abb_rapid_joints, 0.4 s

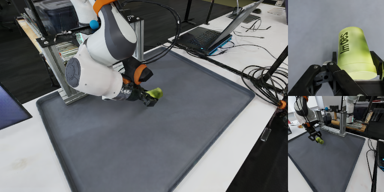R joints -41 50 25 -96 32 125 49, 632 -58 51, 8 74 -67, 100 -9 3, 57. Camera 920 -361 487, -52 47 -72, 66 75 1
MoveAbsJ [-41.2,50.0,25.4,-96.0,32.1,124.7,49.2], vmax, fine, tool0;
g_MoveTo 57.2;

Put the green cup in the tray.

MoveAbsJ [-40.3,51.6,24.3,-95.8,31.4,125.6,50.2], vmax, fine, tool0;
g_MoveTo 17.2;
